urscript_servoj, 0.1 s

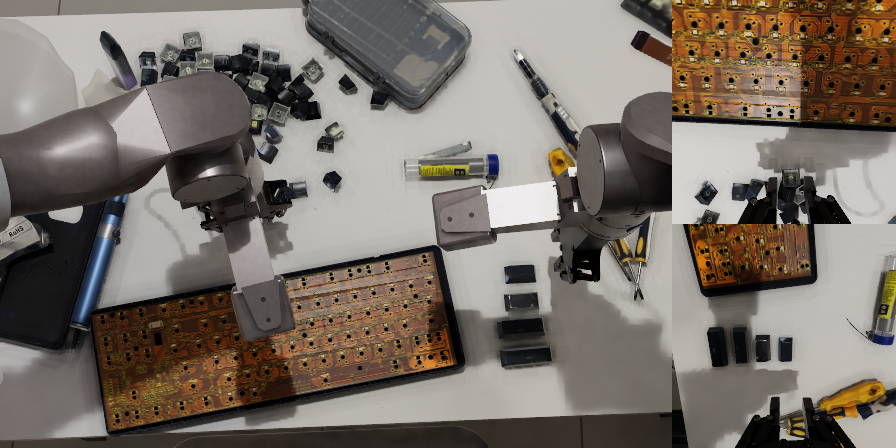R joints 93 62 -112 -115 15 47 61, 337 -238 80, -1 2 -100, 100 2 -1, 21. L joints -95 22 123 -91 2 -10 -56, 392 63 30, 1 -4 -100, -22 97 -4, 24. Camera 100 -12 1084, 26 -1 -97, -4 -100 0
servoj([1.6198, 1.0769, -1.9546, -1.9992, 0.2662, 0.8201, 1.0721]) # right
rq_move(178) # right
servoj([-1.6597, 0.3759, 2.1448, -1.5835, 0.0328, -0.1752, -0.9732]) # left
rq_move(167) # left

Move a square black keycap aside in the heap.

rq_move(180) # right
servoj([-1.6460, 0.3699, 2.1502, -1.5743, 0.0396, -0.1704, -0.9649]) # left
rq_move(168) # left
